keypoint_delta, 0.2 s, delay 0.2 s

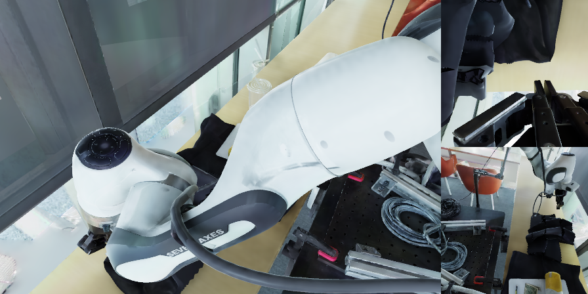R -244 598 337, -27 95 16, -53 -2 -85, 7. Camera 747, 0 69 72, 100 0 0

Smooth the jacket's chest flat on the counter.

R480543493480490510488491523
